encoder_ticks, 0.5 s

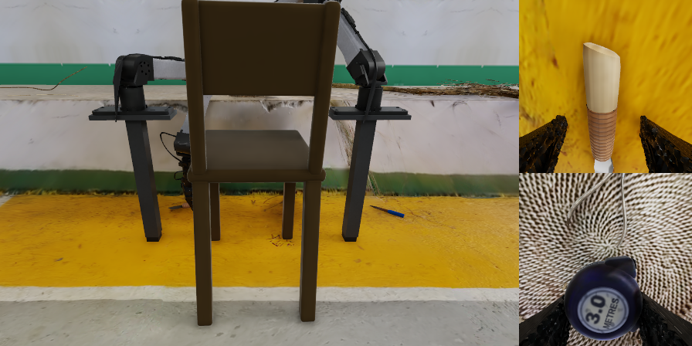R joints 32 137 115 -54 -6 -25, 433 -32 428, 14 21 -97, 84 -54 0, 56. L joints -28 186 63 38 -7 42, 204 230 17, 13 5 -99, -93 -35 -14, 69. Camera -830 5 585, 92 -3 -39, -3 -100 1
2408,3607,3357,1430,1979,1759,56,1730,4162,2766,2482,1965,2528,69

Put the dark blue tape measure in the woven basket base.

2408,3609,3344,1439,1977,1758,15,1730,4162,2766,2479,1965,2528,70
